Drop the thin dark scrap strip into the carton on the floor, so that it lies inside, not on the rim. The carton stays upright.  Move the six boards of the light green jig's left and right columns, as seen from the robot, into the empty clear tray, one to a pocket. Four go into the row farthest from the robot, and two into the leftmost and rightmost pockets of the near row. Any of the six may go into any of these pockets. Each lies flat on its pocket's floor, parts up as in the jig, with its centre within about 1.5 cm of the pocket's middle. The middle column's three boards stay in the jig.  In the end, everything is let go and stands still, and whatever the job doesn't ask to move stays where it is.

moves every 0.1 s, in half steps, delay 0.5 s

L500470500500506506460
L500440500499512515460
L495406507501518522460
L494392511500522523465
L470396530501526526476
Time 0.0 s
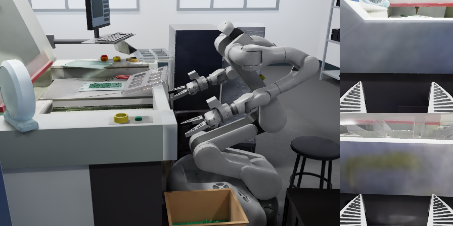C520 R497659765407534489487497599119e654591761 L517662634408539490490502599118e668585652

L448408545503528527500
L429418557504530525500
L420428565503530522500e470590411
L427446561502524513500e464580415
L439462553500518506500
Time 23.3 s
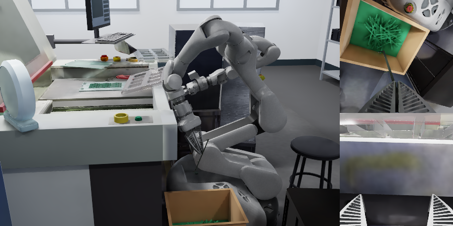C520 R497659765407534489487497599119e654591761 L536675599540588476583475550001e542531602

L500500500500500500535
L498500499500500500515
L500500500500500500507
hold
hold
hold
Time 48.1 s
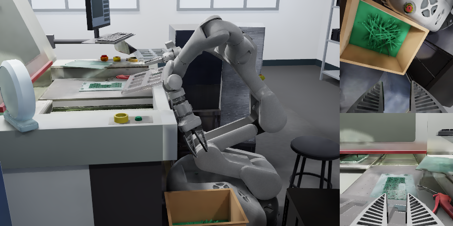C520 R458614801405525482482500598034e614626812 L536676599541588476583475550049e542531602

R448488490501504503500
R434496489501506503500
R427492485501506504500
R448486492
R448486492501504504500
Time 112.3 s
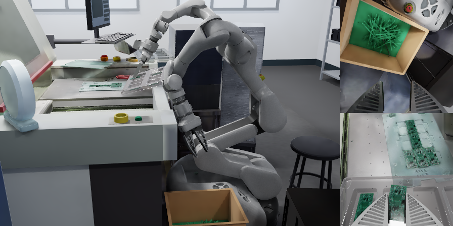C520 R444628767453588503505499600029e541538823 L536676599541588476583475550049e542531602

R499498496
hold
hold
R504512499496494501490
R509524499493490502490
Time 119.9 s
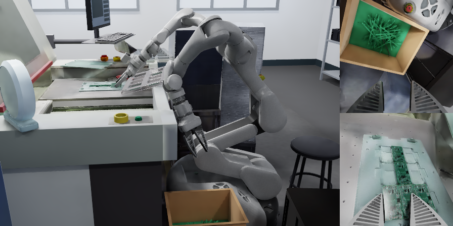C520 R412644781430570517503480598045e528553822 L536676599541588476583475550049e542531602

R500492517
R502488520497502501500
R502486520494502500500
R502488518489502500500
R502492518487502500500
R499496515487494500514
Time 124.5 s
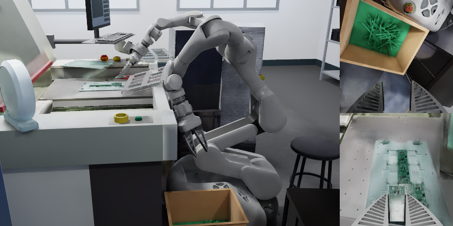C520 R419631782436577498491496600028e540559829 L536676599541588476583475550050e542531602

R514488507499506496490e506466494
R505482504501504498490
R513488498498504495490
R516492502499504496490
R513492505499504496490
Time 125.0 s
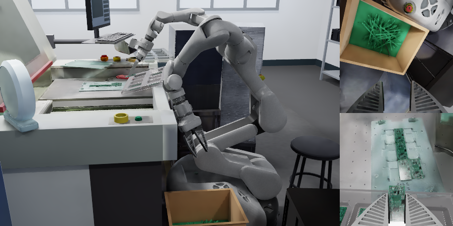C520 R436629783452588500500500600028e541553828 L536676599541588476583475550050e542531602

R510492501
R507494505501502498490
R508494503e506478496
R509494503499502497490e506474494
R504488495498502499490
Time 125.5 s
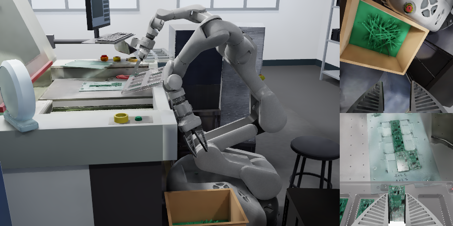C520 R441628783457590501503500600028e543548828 L536676599541588476583475550050e542531602

R501490496
R499494497
R496494499
R496496499
R496496499
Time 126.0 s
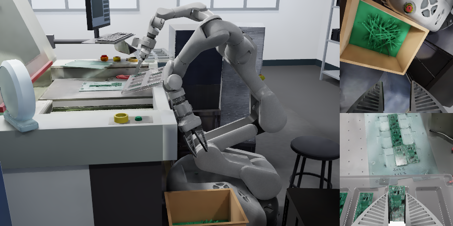C520 R444628784460592502505500600028e544545827 L536676599541588476583475550050e542531602

R496496499
R498496499
hold
R504512501505496498490
R508524501510494497490
R508528501510492497490
R506520502507494498490
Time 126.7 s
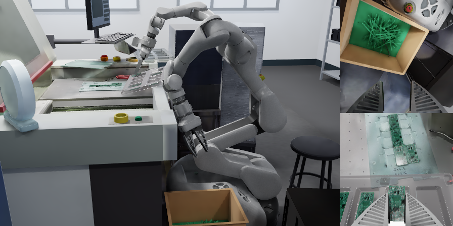C520 R444627784460592502505501600028e544544827 L536676599541588476583475550050e542531602

R504518499
R504516499
R504516501
R504516501
R503514499e500498500
R502514501e500498500
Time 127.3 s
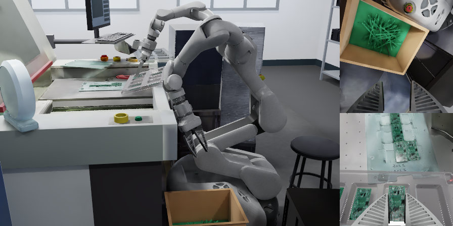C520 R445631784461592505502495600028e542544826 L536676599541588476583475550050e542531602

R500508500
R501504498500498500514
R499502497500498500505
hold
hold
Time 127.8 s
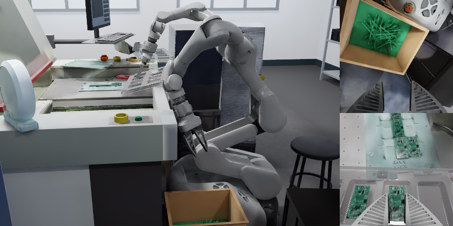C520 R446635784462592506501495600028e543545826 L536676599541588476583475550050e542531602

hold
hold
hold
hold
hold
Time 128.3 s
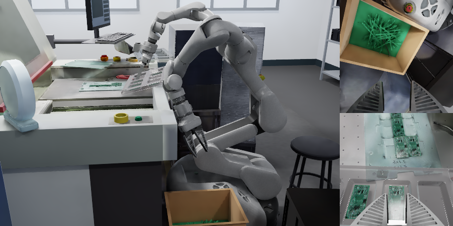C520 R446635784462592506501494600033e543544826 L536676599541588476583475550050e542531602

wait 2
R491474501
R481450500
R460464511490494509523
R443490524482488515523
R462498518483492511512
R460504518483492511500e507582522
R443506522479486516500e506596519
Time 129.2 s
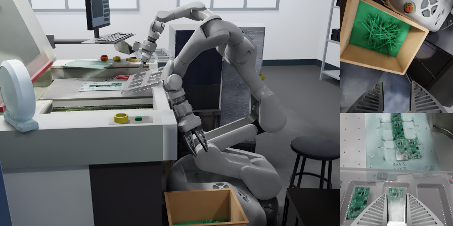C520 R445632784461592506500494600033e542545826 L536676599541588476583475550050e542531602

R467524520482492509500
R469522516482492509500
R446514521478486515500
R462518518481492510500
R471524511487496506500
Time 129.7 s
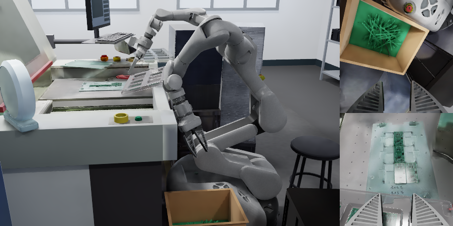C520 R431627789450586491490505599054e544555830 L536676599541588476583475550050e542531602

R461520507491494507500
R474516508494498504500
R482518504
R479520499
R482520498
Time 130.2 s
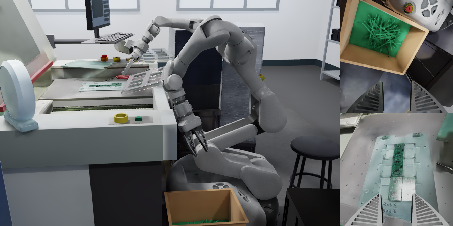C520 R420632794443578473480518596054e545569831 L536676599541588476583475550050e542531602

R489512496
R491510497
R489510496
R491508495
R491506495
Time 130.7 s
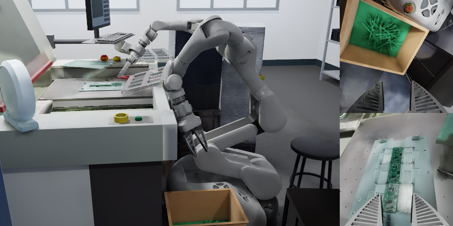C520 R414636795442575470477520595054e543568831 L536676599541588476583475550050e542531602

R491506495
R491508495
R493508495
R495504496
R497500497e498488499
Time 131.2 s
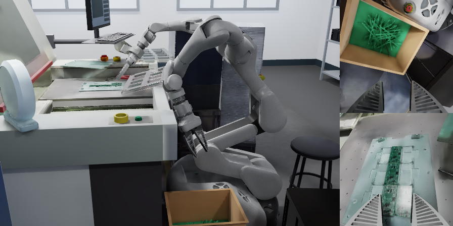C520 R412639795442576470477520595054e541567830 L536676599541588476583475550050e542531602

R497496497e500488500
R494488498
R495490496
R496492494
R497496497
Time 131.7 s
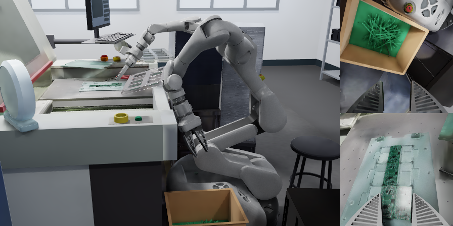C520 R411642795442576470478520595054e540567830 L536676599541588476583475550050e542531602

hold
hold
hold
hold
hold
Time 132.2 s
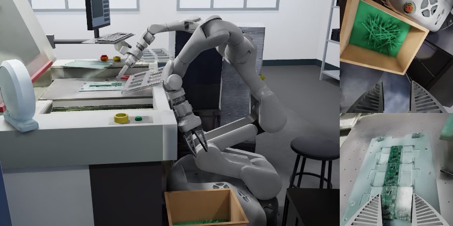C520 R410641795442576470478521595054e540566830 L536676599541588476583475550050e542531602

hold
R504510501500496500500
R503518503500492500500
R502522505
R503522503
R504518499
R504516499
R504514499
R504512501
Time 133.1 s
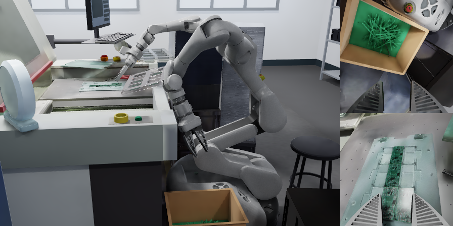C520 R410642794442575468475521594054e540566830 L536676599541588476583475550050e542531602

R504512501
R504512501
R504512501501500498487
R503510503501500498487
R504510499501500498493
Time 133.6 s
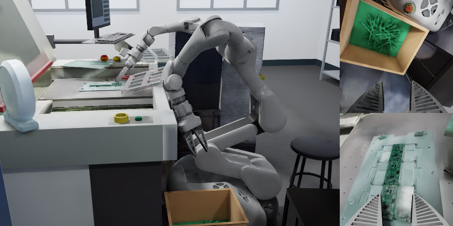C520 R410644794442575467474521594054e540566830 L536676599541588476583475550050e542531602

R506508494
R506508494
R506508494
R508502488
R508496484
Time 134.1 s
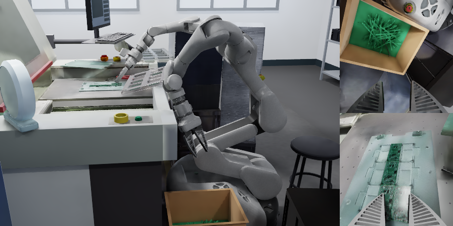C520 R410644795442575468475521595042e540567830 L536676599541588476583475550050e542531602

R509490482502498501500
R509488480506498500500
R509488480510498501500
R510492484512498502500
R507498487512504502515
R506506496513512500515
R499510502510516501508
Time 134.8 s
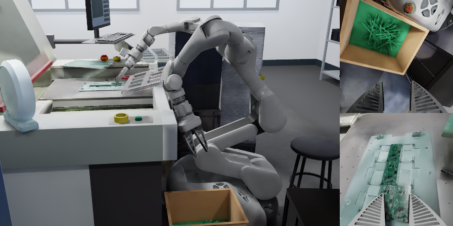C520 R410643795441575471475518595043e540566830 L536676599541588476583475550050e542531602

R493508508508514503500
R493510508506512502500
R495510509506510500500
R496506505504506499500
R497504503
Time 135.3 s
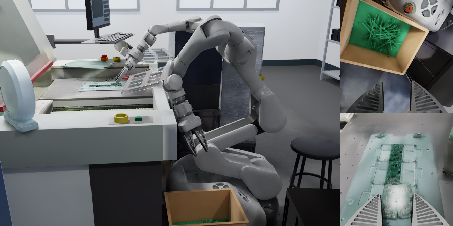C520 R411643792439577482480507598056e540565830 L536676599541588476583475550050e542531602

R497508501
R499508502
R499506502
R499502504
R498502506
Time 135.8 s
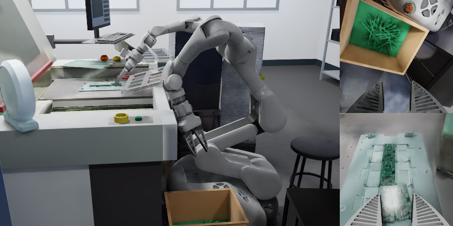C520 R410644794437577490488504599056e539565830 L536676599541588476583475550050e542531602

R498502506
R498502506
R500502506
R500502506
R499500504
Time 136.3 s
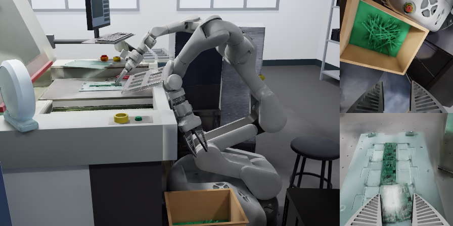C520 R410645793437577490488504599056e539565830 L536676599541588476583475550050e542531602

R499500504
R500502506
R500502506
R499500504
R499500504
R500502506
R500502506500500500485
R499500504500500500485
R500502506498500499485
R499502508497500501495
R501502504496500501494
R501502503494500498500
R501502503496500499483
R502502501498500499486
R503502497498500499489
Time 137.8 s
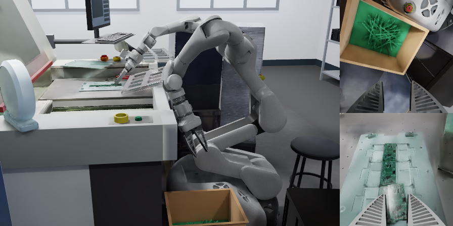C520 R409645793437577489488505599037e539565830 L536676599541588476583475550050e542531602

R503502497498500499490
R503502497498498499490
R503502497
R503502497
hold
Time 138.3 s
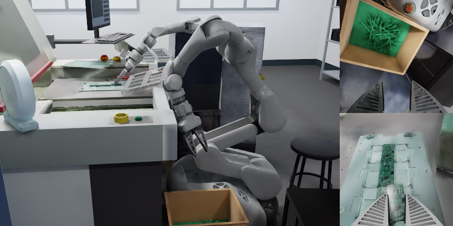C520 R409645794437576487489507599029e540566830 L536676599541588476583475550050e542531602

hold
hold
hold
hold
R502476501
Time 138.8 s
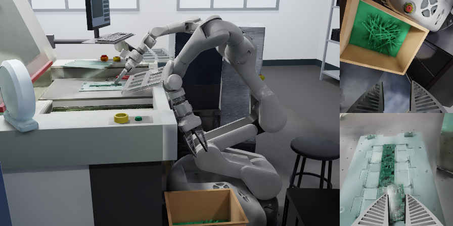C520 R409645794437576487488507599029e540567830 L536676599541588476583475550050e542531602

R504448501
R521424505504504495490
R542414513509508493490
R552432516512508491490
R558458516510508489490
R560472517511508487490
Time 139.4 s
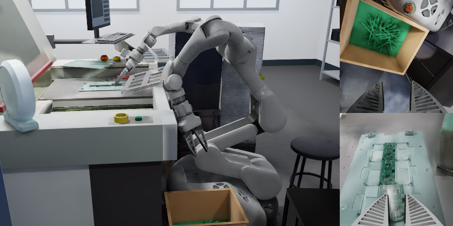C520 R410645794438577486488508599029e540566830 L536676599541588476583475550050e542531602

R558472516511508487490
R552474516510506489490
R541476517510506491490e504484499
R533480514509506493490
R518486509505502498490
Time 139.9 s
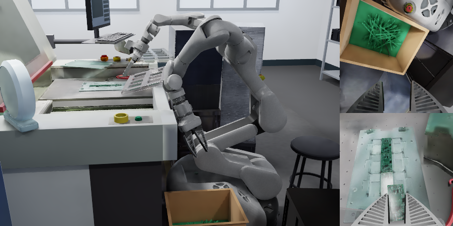C520 R425632797447585495495503600029e543560830 L536676599541588476583475550050e542531602

R514488507505502498490
R516488508505504498490e508472496
R514488507505502498490e510470497
R506480502
R506486500502502501490
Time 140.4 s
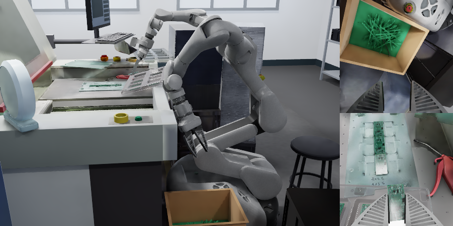C520 R438629800456590503500496600029e544555830 L536676599541588476583475550050e542531602

R506490502
R504490506503502499490
R505490504e502476494
R506490508503504499490e504476495
R498486499
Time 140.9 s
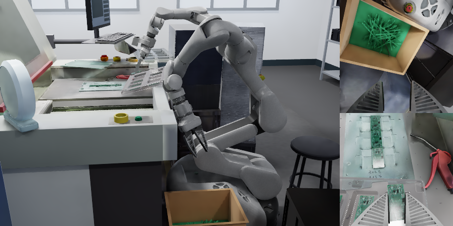C520 R442628801459591507501493600029e546552830 L536676599541588476583475550050e542531602

R496490501
R494492504
R495494502
R495494502
R495494502
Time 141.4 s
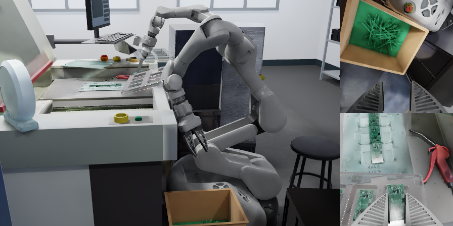C520 R445628802462592508502492600029e547549829 L536676599541588476583475550050e542531602

R496496501
R497496501
hold
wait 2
R505514498504506495490
R510524497506512489490
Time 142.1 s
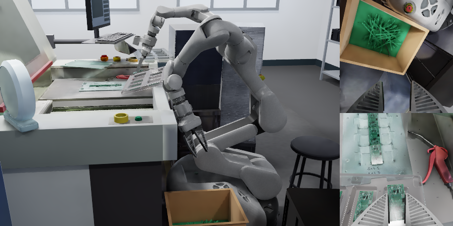C520 R445627802461592508503492600029e546548829 L536676599541588476583475550050e542531602

R512530502507512487490
R506524506505508491490
R504520506502504494490
R505518504e498488495
R504516501e501490496
R503510499
R502510501
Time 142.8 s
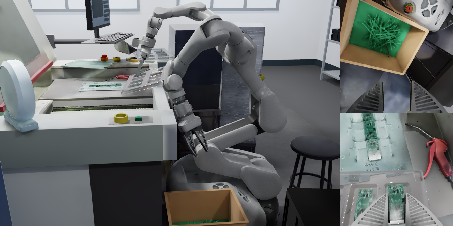C520 R446630801467593513509489599029e543544826 L536676599541588476583475550050e542531602

R503512499
R503514499500502500490
R501510498500502500514
R500506500500500500505
R503506503
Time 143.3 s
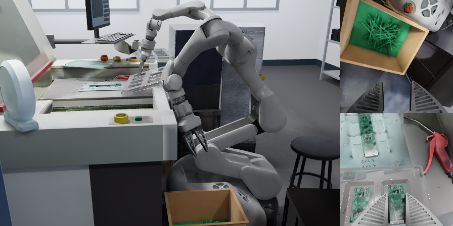C520 R447633802469594515510488599029e542542825 L536676599541588476583475550050e542531602

R504506501
R502506501
R501504503
R501504503
hold
